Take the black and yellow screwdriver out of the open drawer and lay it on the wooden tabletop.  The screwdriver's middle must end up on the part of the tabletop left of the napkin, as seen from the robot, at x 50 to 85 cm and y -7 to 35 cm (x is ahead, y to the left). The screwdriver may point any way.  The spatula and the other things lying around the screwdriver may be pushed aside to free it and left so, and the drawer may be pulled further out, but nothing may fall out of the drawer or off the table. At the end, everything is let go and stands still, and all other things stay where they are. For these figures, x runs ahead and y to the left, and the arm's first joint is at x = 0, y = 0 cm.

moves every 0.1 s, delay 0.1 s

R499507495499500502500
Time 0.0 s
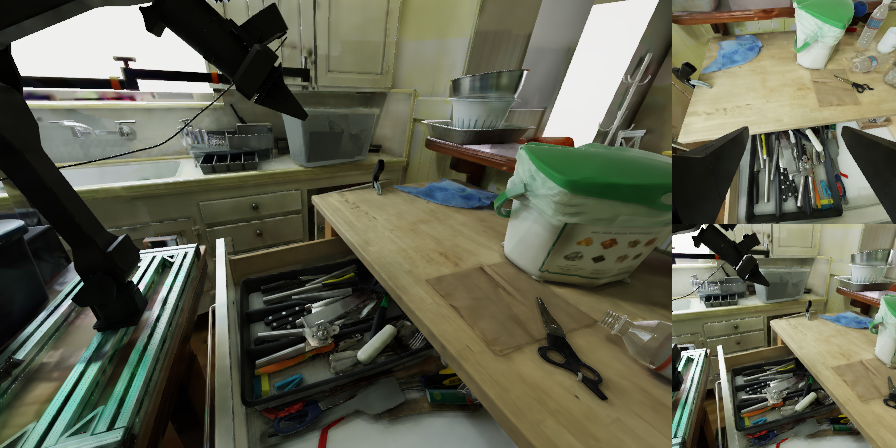C529 R487515362576562520527498404086

R499515491499500504500
R497532480498500510488
R496546472496499514488
R495555465495499517489
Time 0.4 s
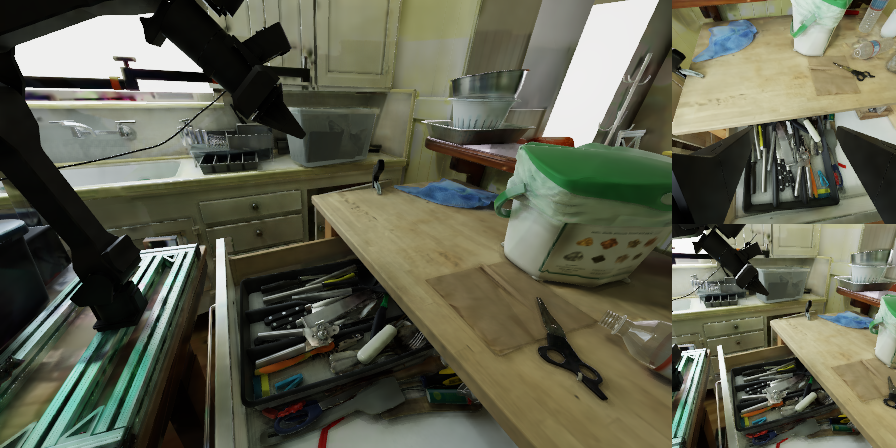C529 R486527354568571518527499404069

R494558464495499517495
R494560462495499518485
R494560463495499518500
R494559462495499518484
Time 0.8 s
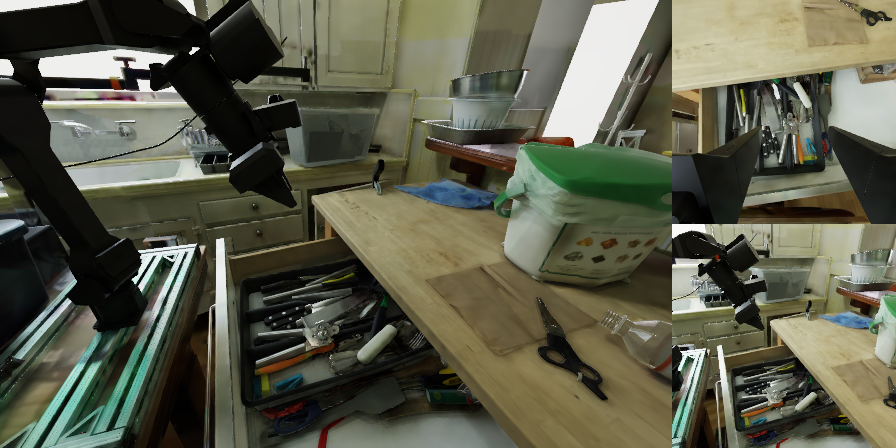C529 R483550339548587514528500404049

R494559462495499518500
R494559462495500518484
R494559462495500518500
R494559462495499518484
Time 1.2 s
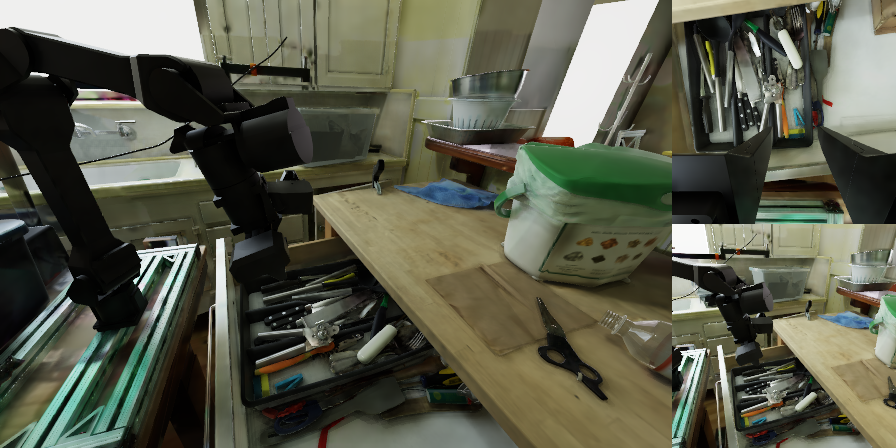C529 R480573324525596508529501404028

R494559461495499517500
R492556470496499514490
R491554480497499512500
R486545488497499509500
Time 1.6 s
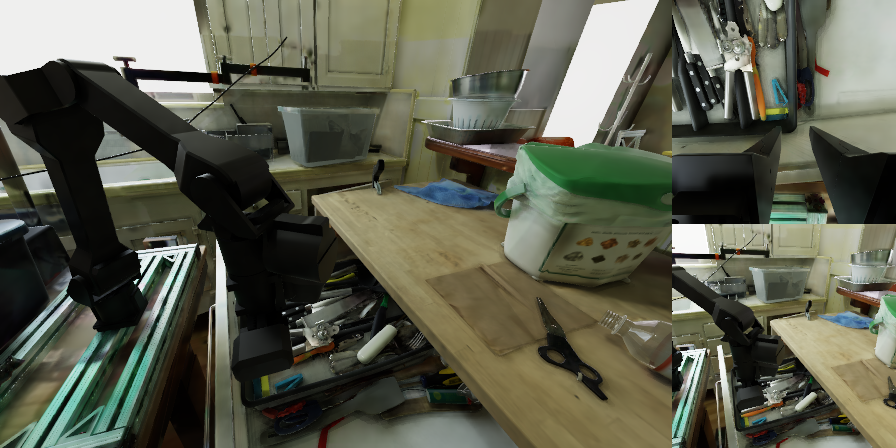C529 R477596312505600503530502405018

R482537490498500506500
R478520490
R477509490
R478501490
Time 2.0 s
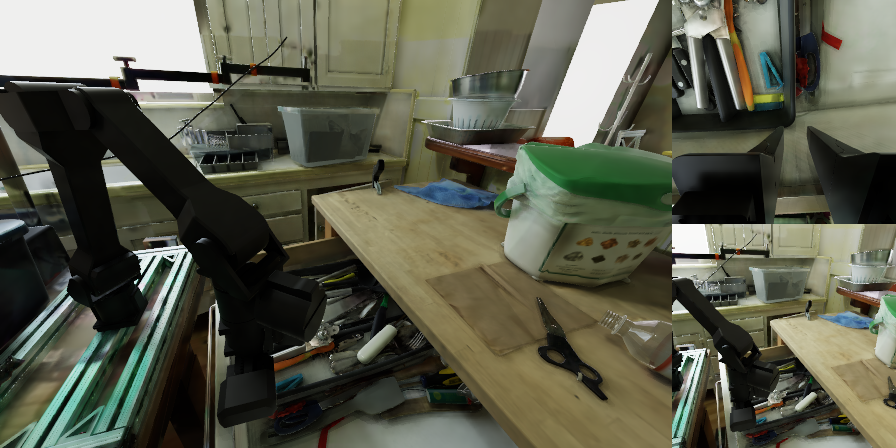C529 R469605308500600502529502404021

R477501491
R476501490
R474501489
R479501491
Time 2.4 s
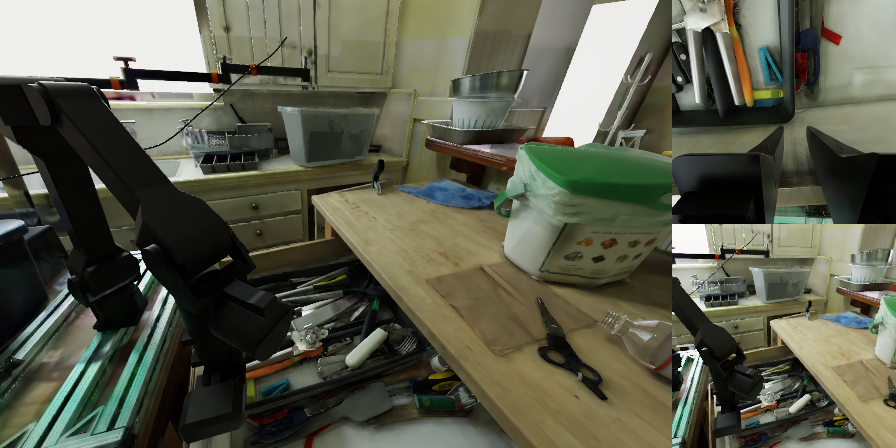C529 R461605305501600502529502404021

R481501493
R490500496
R496501499
hold
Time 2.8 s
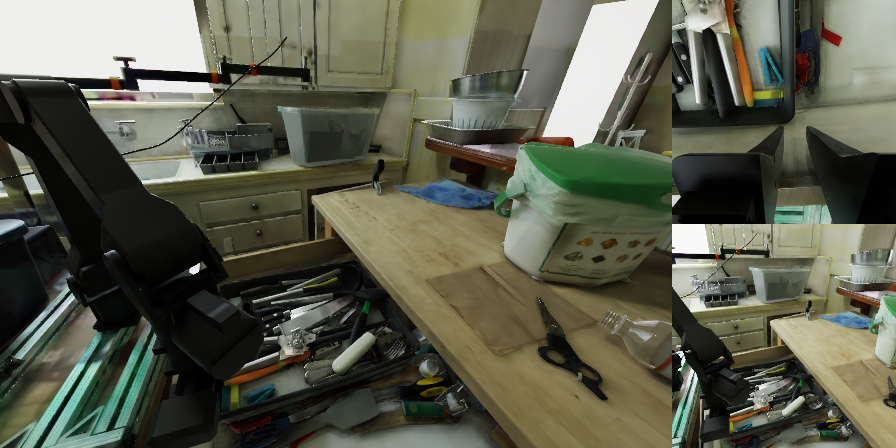C529 R457605303502600503530502405021

hold
R498500499
R498500499
hold
R507501500500501499500
R515502502502501497500
R533504505505503494500
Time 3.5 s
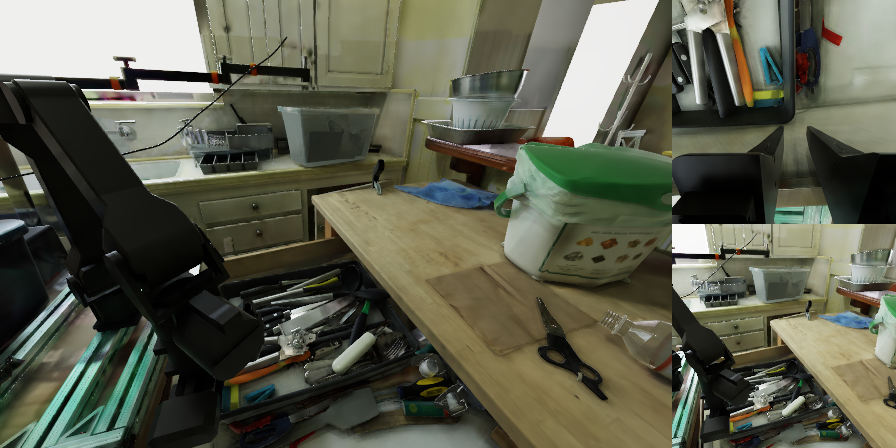C529 R458606303502600503529503404021

R551504506507505489500
R562504508508507487500
R564505508509507486500
R565507509508506487500
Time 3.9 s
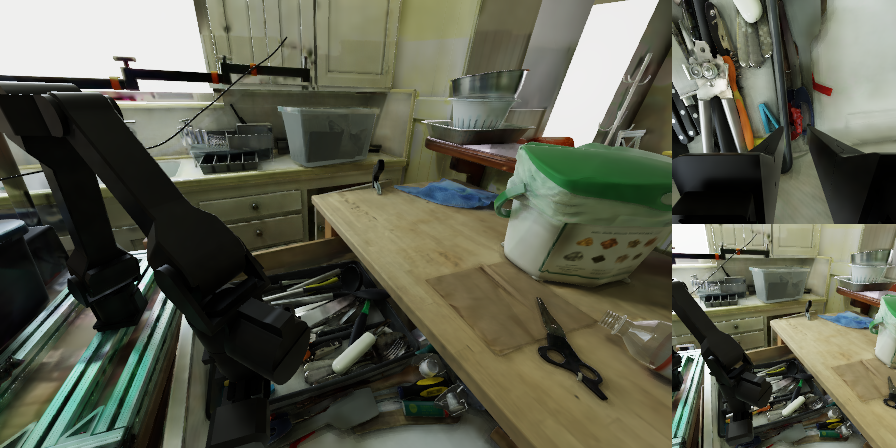C529 R481608306518597513521509403021

R564508509508505487500
R558513509507504489500
R554517509507502491500
R548521509506501493500
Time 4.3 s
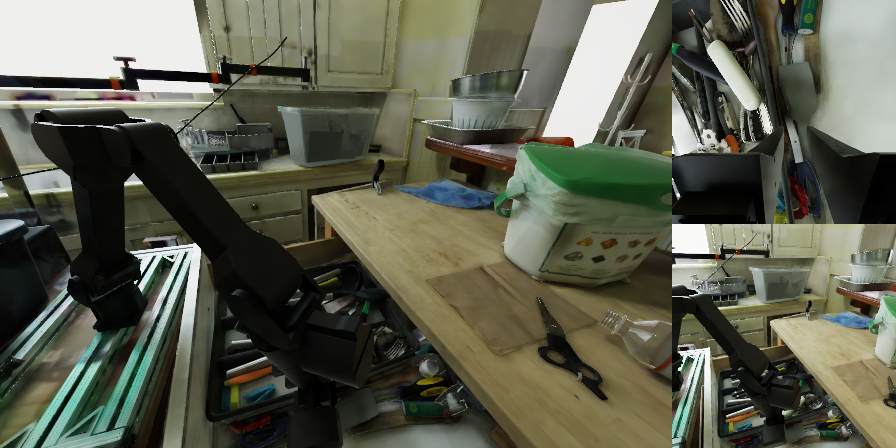C529 R504614310533592521517517403021

R546521509505501494500
R533517506504500496500
R523511504503500497500
R511505501
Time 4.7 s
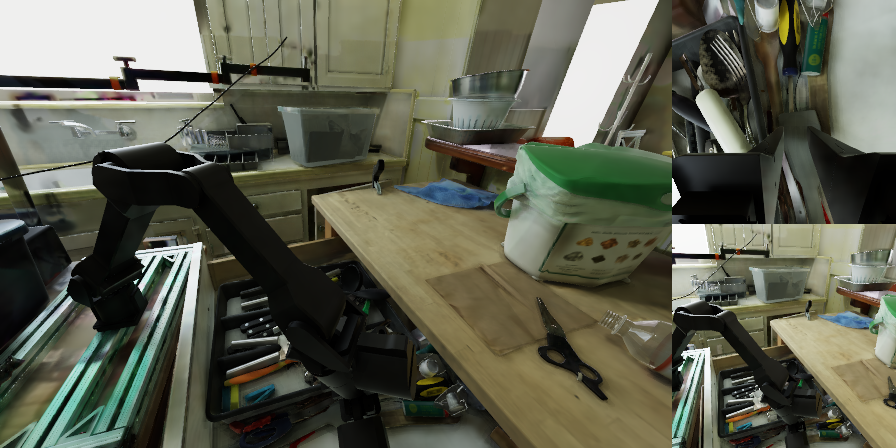C529 R518621313538589527517522404021

R504501500
hold
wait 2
R505504502
R509508504
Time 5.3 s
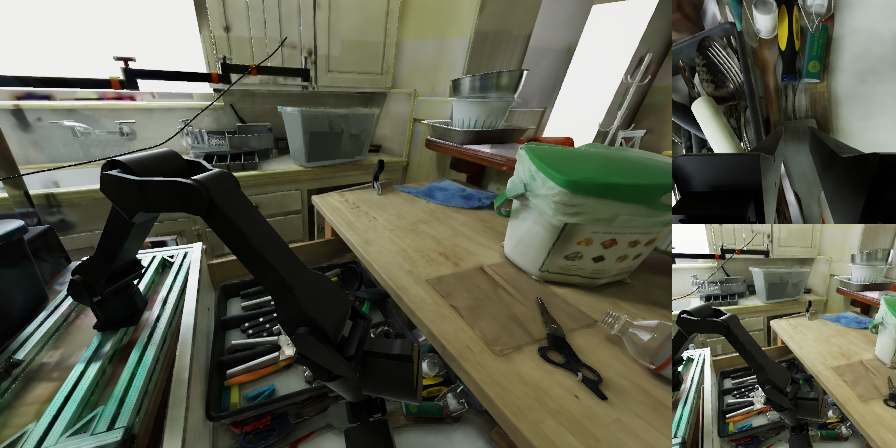C529 R519622313539588527517522404021

R515513507
R519516508
R517515507
R513513506
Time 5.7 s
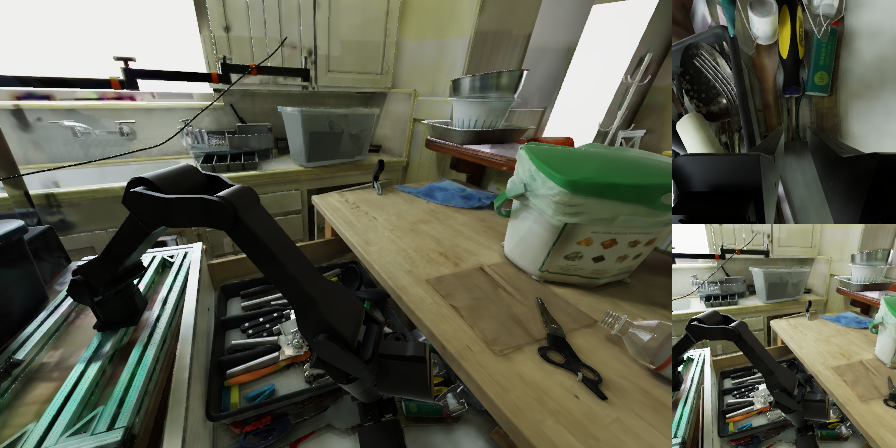C529 R525628317538588527517522404021

R509510504
R507509502
R503504501499499500479
R501502500499499500479
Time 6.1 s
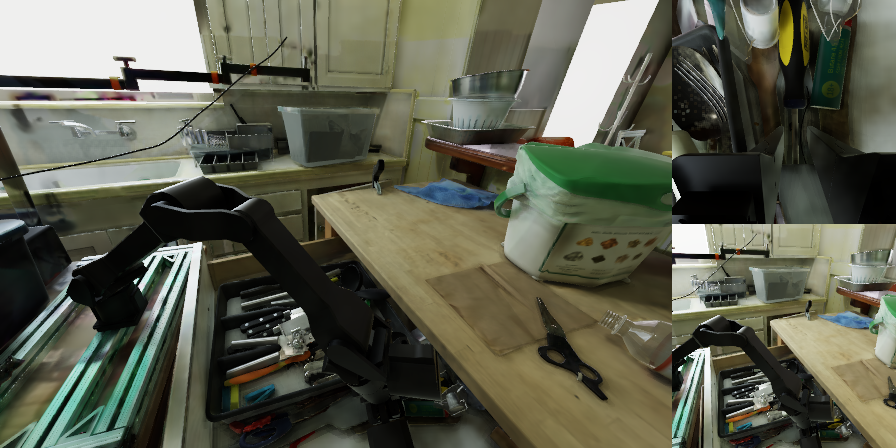C529 R528632318538588527517522404009

R501500499500500500492
hold
hold
hold
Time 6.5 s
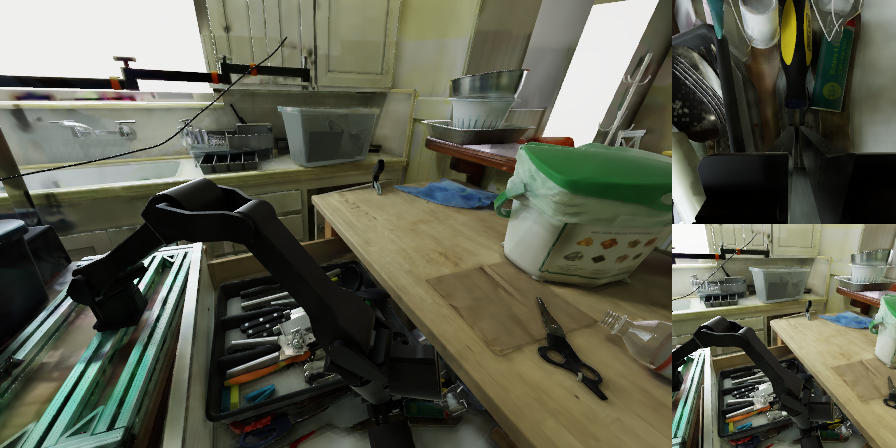C529 R528632318538588527518522404004

hold
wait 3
R495495499499501499497
R489492498499502498497
R487484498499502498497
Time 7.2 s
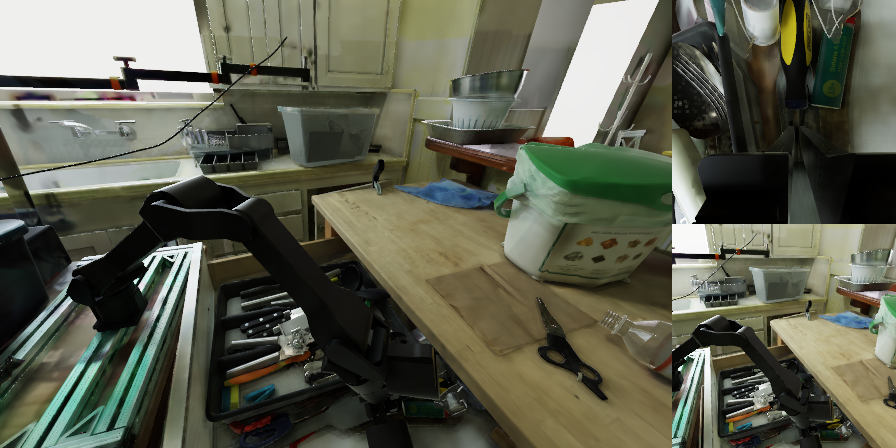C529 R526631318539588526517521404004

R488477497499502498497
R492470500498502498497
R494468502
R490470511496502499497
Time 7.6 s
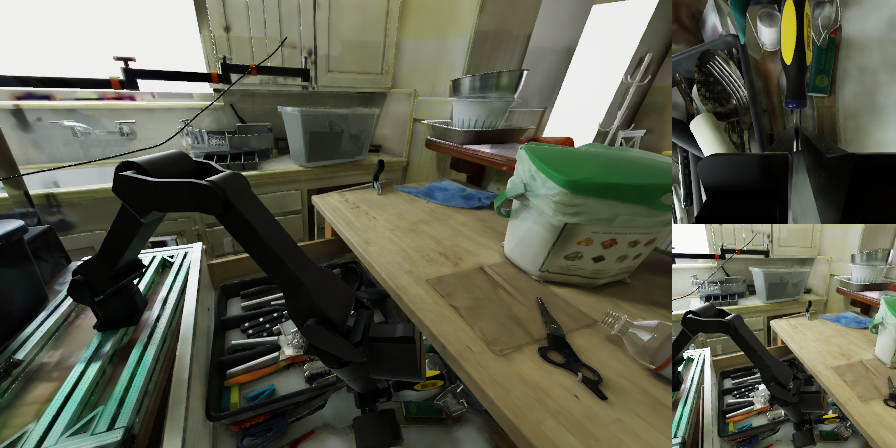C529 R523620317542588523515518403004

R485473519495503500497
R484482521495503500497
R487487518496502499497
R493494510
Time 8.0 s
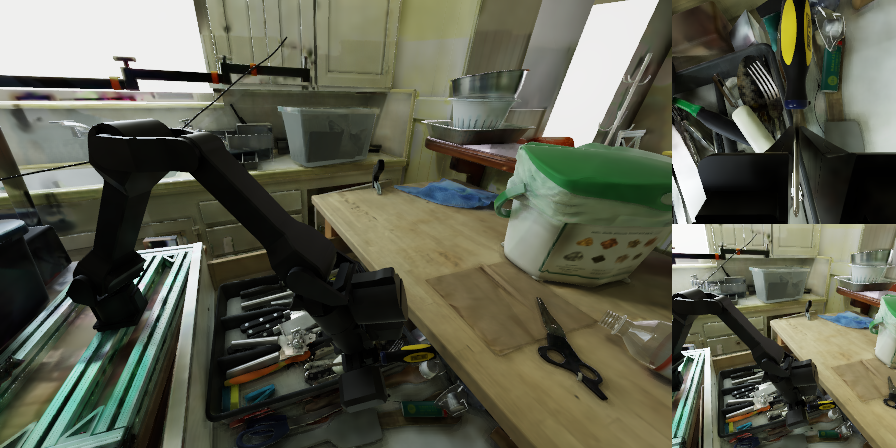C529 R517612324543589515512511401004

R498498503
hold
hold
hold
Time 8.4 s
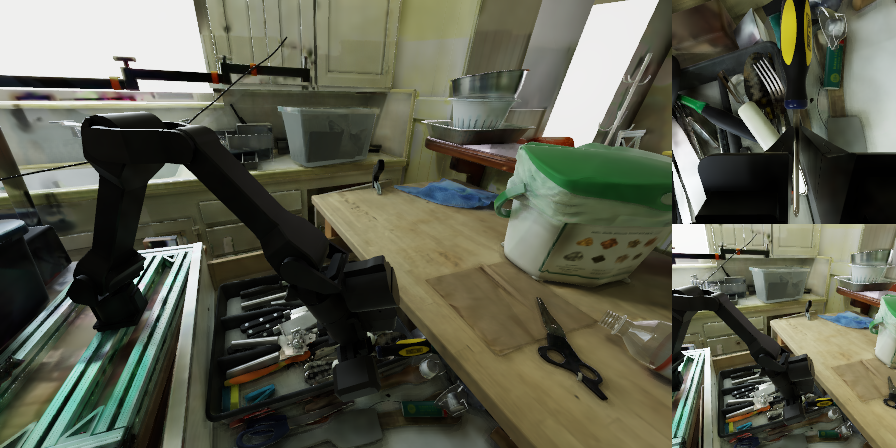C529 R516611325543589514511510401004

hold
R492496502
R483494503499500500497
R464487506497500499497
R450480508495500498497
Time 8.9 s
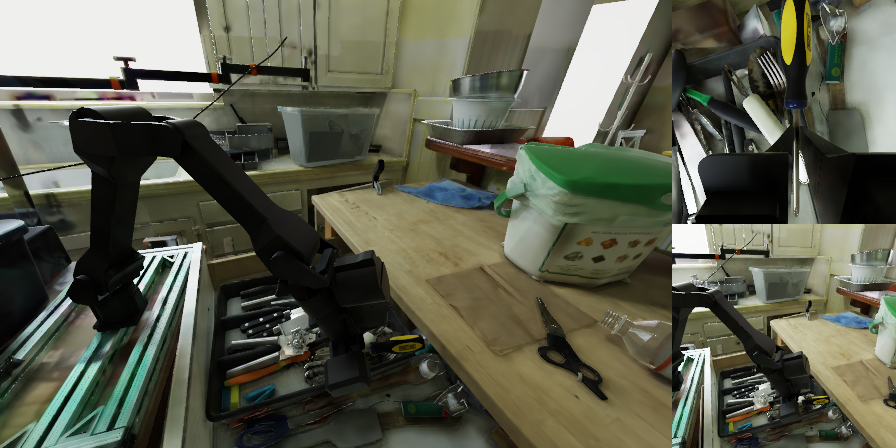C529 R509608326544589513511509401004

R449468513495499497497
R454458517496498497497
R471446522497497497497
R483440525498497498497
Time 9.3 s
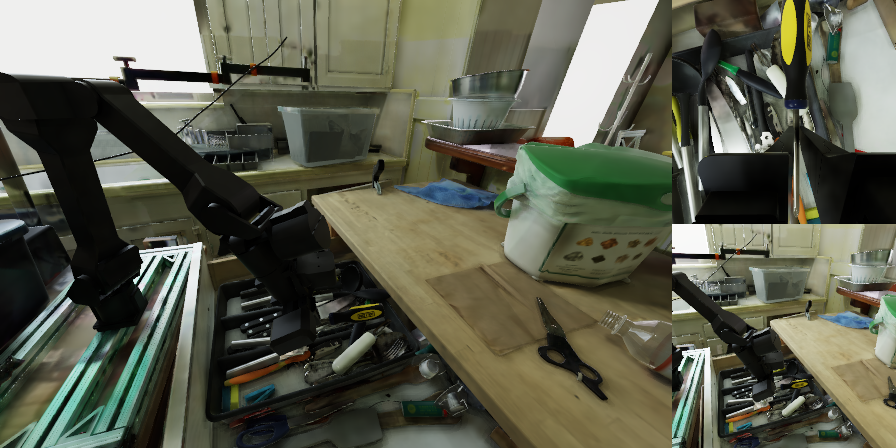C529 R492592332547588509515502401004

R502442533498496498497
R513448540498495498497
R530469546499495499497
R542488548499495500497
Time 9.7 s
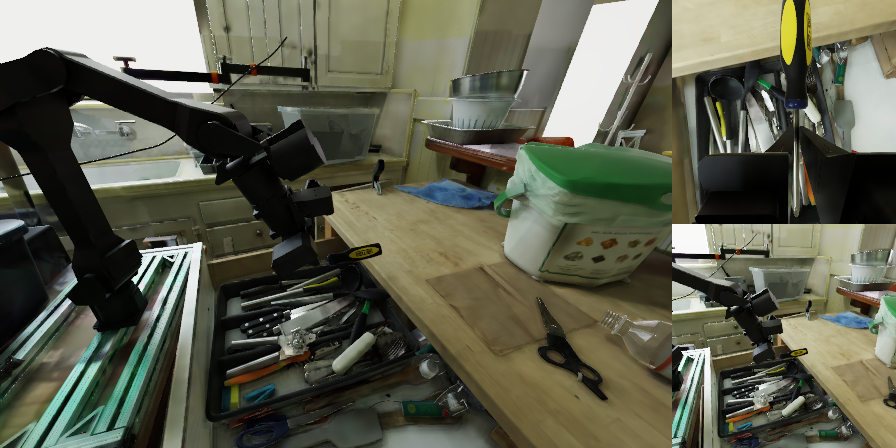C529 R497572347549587510521499402004

R549500550500495501497
R551502549500496500497
R551503548500496500497
R550503549500496500497
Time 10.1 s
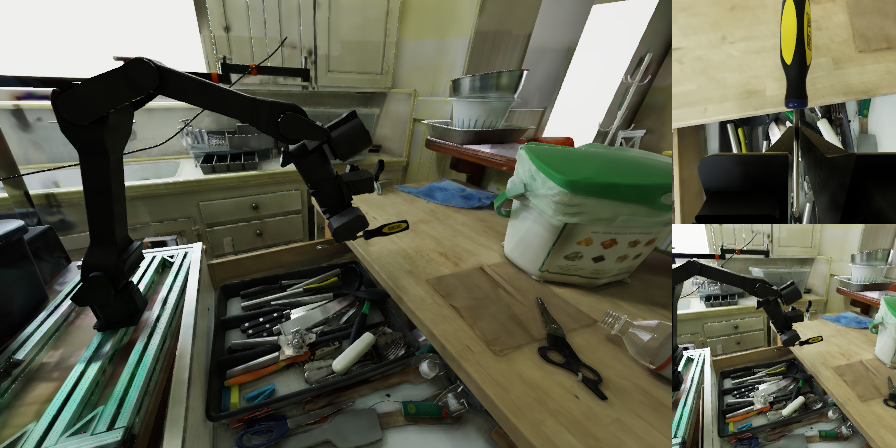C529 R516574367547587512527499404004

R545507542499496501497
R539512536499496502497
R526515522499497502497
R516516513499497502497
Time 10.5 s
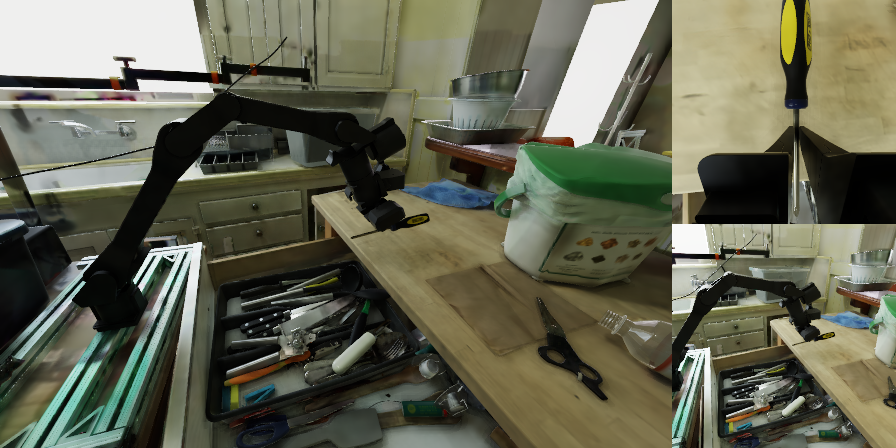C529 R531579382544589514532499405004

R510515507500498502497
R508513505500498502497
R505507503
R502502501
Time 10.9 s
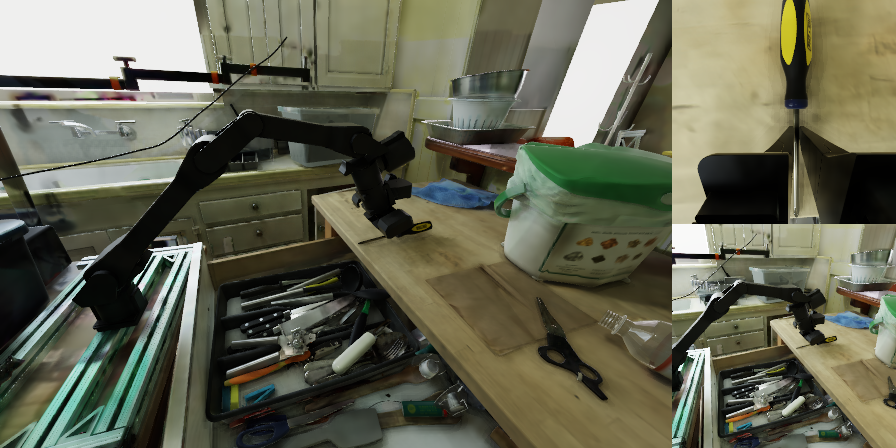C529 R534584383542590514535499406004

hold
hold
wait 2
R500501500500500500520
R500500499500500500520
